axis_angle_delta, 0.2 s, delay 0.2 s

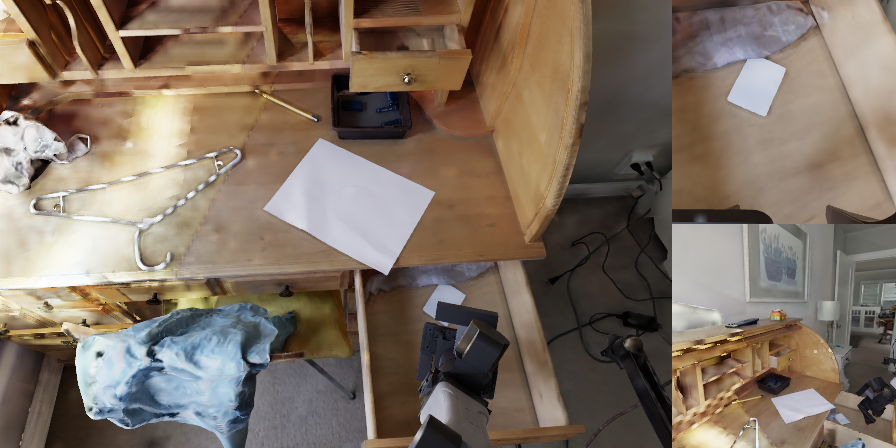R 289 -236 102, 48 -32 -81, -32 -93 17, 74. Camera 156 -11 912, 48 -3 -87, -6 -100 0

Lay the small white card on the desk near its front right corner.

position: 8.6 0.7 -2.3; rotation: -0.06 -0.90 -0.44 26.9
